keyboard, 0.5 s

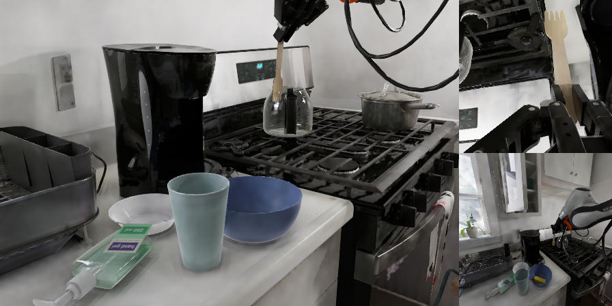R 110 3 841, -41 78 48, -79 -4 -61, 16. Camera 334, 0 29 96, 100 2 0

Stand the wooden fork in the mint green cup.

> a14 f8 s70 i1 q9 j1 x16
